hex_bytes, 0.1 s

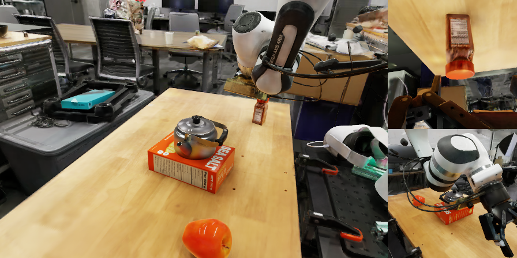R 242 297 871, 33 73 59, -86 -3 51, 82. Camera 423, 2 46 89, 100 -4 0

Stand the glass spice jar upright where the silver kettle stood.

80A8008077FB8097FC01C
